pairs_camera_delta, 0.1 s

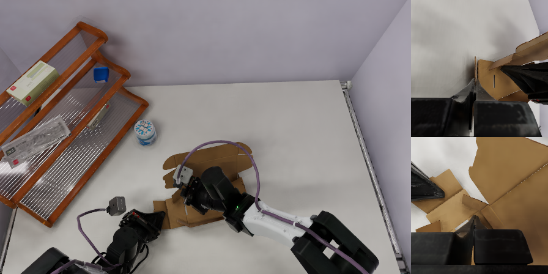R -58 180 901, -77 -2 64, 37 -82 43, 0. L -134 227 893, 26 -59 77, 67 -46 -58, 1. Camera 918, 1 -46 -89

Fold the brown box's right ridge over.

R: position x=+13 y=-4 z=-8 rotation rx=+1.4 ry=-1.6 rz=-0.7 | L: position x=+0 y=+0 z=+0 grip=-1
